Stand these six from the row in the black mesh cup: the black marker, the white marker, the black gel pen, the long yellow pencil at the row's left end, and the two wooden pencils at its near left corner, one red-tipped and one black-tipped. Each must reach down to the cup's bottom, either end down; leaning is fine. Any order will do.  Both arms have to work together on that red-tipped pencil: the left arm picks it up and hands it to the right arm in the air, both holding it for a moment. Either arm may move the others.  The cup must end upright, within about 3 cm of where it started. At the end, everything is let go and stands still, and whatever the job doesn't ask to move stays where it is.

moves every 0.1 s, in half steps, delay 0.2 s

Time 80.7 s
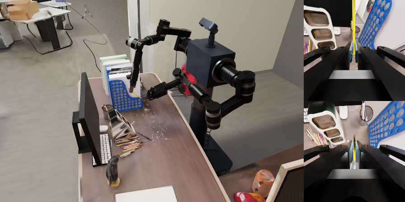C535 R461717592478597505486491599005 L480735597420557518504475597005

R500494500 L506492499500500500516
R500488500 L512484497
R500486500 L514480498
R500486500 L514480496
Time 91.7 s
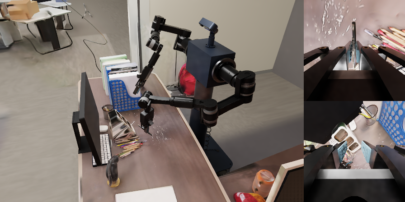C535 R470717587453585477521537591036 L490776551495598518434510426008

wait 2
L496498511503502503500
L487486539518508512500
L474466570533514520500
L464442588543514529500
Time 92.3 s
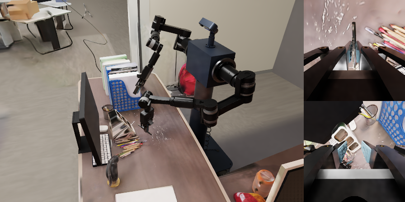C535 R470717587453585477521537591036 L488774555492597524431512429008

L459418590548510535500
L456396574547506538500
L456386554543500538500
L461392530537494534507
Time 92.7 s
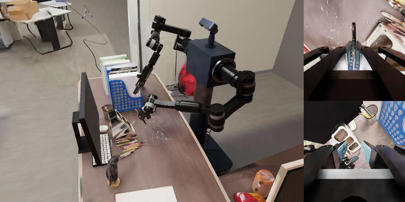C535 R470717587453585477521537591036 L479756575472578557420514441006

L469414509528492525500
L481450497515492515500
L494482496504496505500
L499498498502500499507
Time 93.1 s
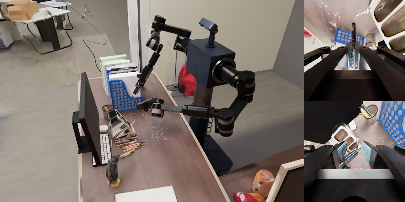C535 R470717587453585477521537591036 L473738579456557569421511440008

hold
hold
hold
hold
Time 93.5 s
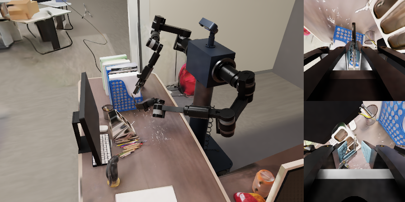C535 R470717587453585477521537591036 L472737579455556569421511440008

R493508499
R488518497
R487522495500500500495
R487522495500498500495
R486522498500498500495
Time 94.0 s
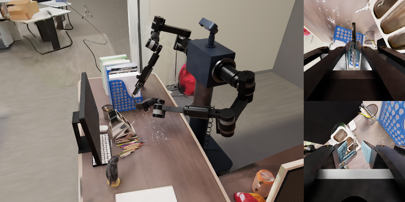C535 R468720587453585477522537590036 L472737579455556570421511440008

R486522498500500500494
R485520496500500500494
R488520497500500500494
R493514499500500500494
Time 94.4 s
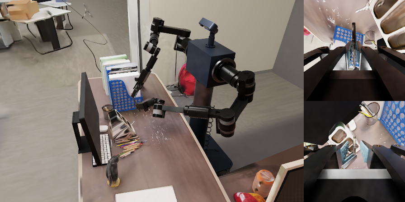C535 R465724586453585477522537590025 L472737579455556570421511440008

R497504499500500500494
R497500499501500502494
R500500500501500502494
R502500499500500500495
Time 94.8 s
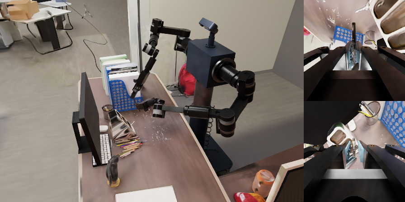C535 R463726586452585477522537590017 L472737579455556570421511440008

R500500500500500500495
R500500500500500500495
R500500500500500500495
R500500500500500500495
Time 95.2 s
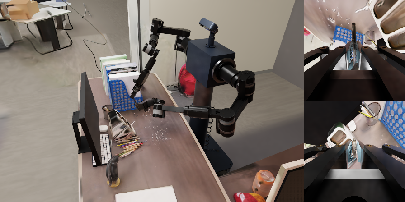C535 R463726586452585477521537590008 L472737579456556570421511440008

R500500500500500500495
R500500500500500500495
R500500500500500500507 L500498500500500500524
L500498500500500500524
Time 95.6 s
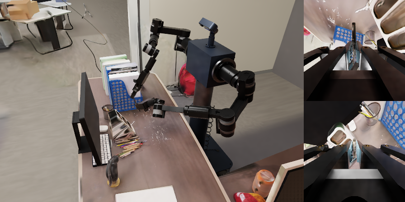C535 R463726586452585477521537590008 L472737579456556570421511440008

R500494500 L505492496498500501518
R500488500 L507484490
R500486500 L508480488
R500484500 L507480486
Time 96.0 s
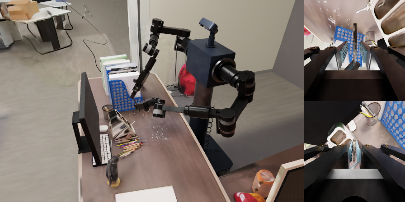C535 R463725586452585477522537590008 L473736578456557569421511440030

R500484500 L507480486
R500486500 L508480488
R500486500 L508480488
R500486500 L507480486
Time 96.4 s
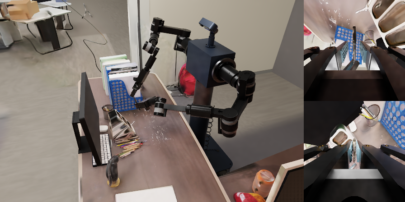C535 R463722586452585477522537590008 L475732575456557569421511440030

R500492500 L503488492
hold
hold
hold
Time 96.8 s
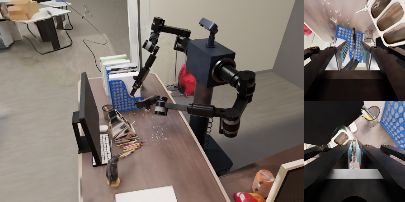C535 R463720586452585477522537590008 L476730574456557569421511440030

R488502499501498502500
R456506495506496508500
R421510494514494518500
R395520496523492523500
R380528505529490526500
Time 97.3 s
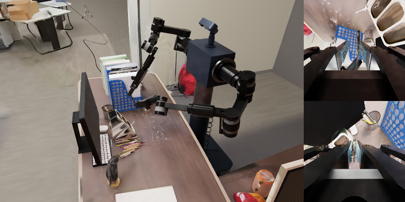C535 R454720585447582480516533593008 L476730574456557569421511440030

R376534517534490528500
R381538528541490528500
R394536536544490524500
R414532542544492520500
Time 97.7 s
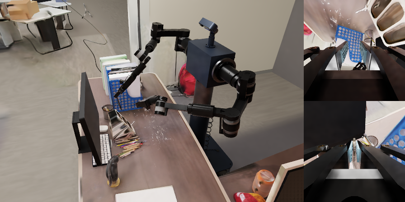C535 R427727589431573496504508600008 L476730574456557569421511440030

R435526542540494515500
R456522535531496510500
R476512519518498507500
R492504506508498503500
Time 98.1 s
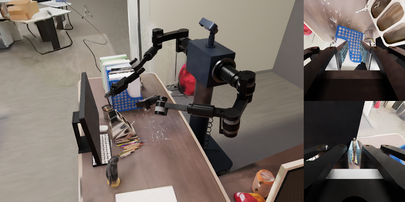C535 R411732599423562513499479598008 L476730574456557569421511440030

hold
hold
hold
hold
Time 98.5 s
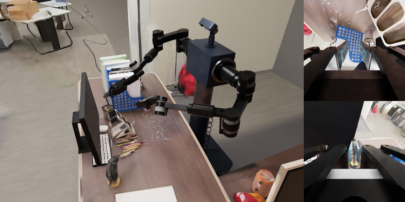C535 R410733599422561514499475597008 L476730574456557569421511440030

R501512502
R502524505
R503528507
R501526508
R501526506
R501526506
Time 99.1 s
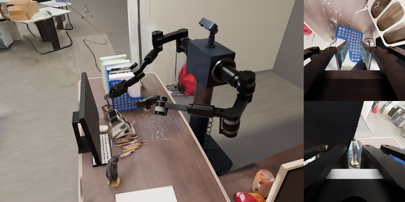C535 R411738600422561514498475597008 L476730574456557569421511440030

R503528507
R503528507
R501526506
R501526506
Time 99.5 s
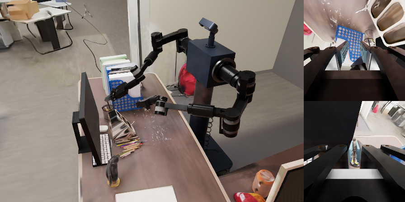C535 R412744601422561514498475597008 L476730574456557569421511440030

R501528508
R501528508
R503526507
R503526507
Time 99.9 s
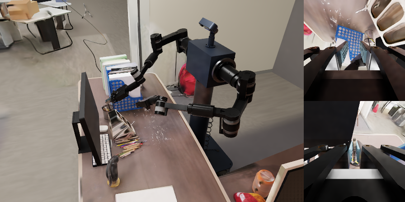C535 R412750603422561514498475597008 L476730574456557569421511440030

R501526508
R501526506
R502528505
R502528505
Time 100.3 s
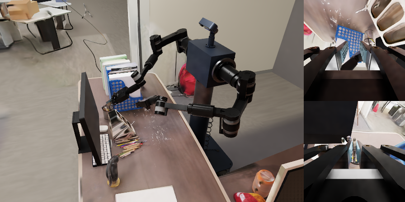C535 R412755604422561514497475597008 L476730574456557569421511440030

R502516504500500500517
R501504502500500500517
R500498500500500500513
hold
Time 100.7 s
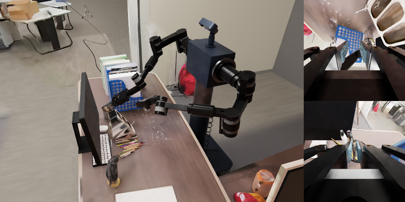C535 R413759605422561514498475597019 L476730574456557569421511440030

R504492500
R510482498
R510478498500500500517
R510478498500500500517
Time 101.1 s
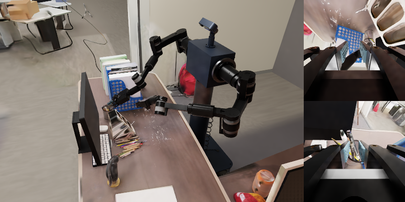C535 R414757605422561514497475597022 L476730574456557569421511440030

R511480500500500500512
R511480500
R511478500
R510478498
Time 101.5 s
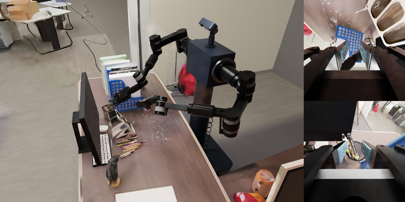C535 R416753604422561514497474597036 L476730574456557569421511440030

R510478498
R511478500
R511478500
R510478498
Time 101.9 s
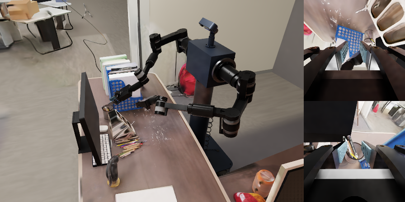C535 R418748604422561514497475597036 L476730574456557569421511440030

R510478498
R510478498
R504488500
hold
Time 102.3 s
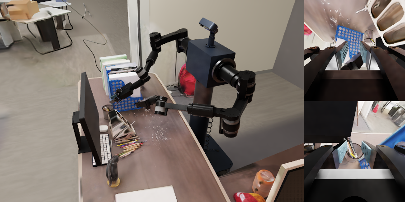C535 R421744603422561514497475597036 L476730574456557569421511440030

hold
hold
hold
hold
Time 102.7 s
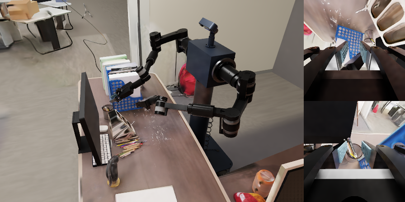C535 R421743603422561514497475597036 L476730574456557569421511440030

hold
hold
hold
hold
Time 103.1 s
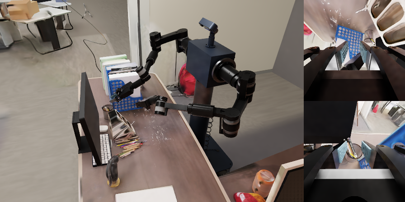C535 R421743603422561514497475597036 L476730574456557569421511440030

hold
hold
hold
hold
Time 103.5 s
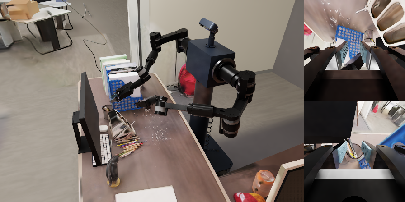C535 R421743603422561514497475597036 L476729574456557569421511440030

hold
hold
hold
hold
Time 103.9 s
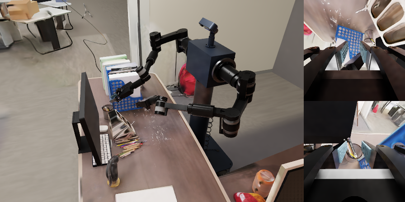C535 R421743603422561514497475597036 L476729574456557569421511440030

done
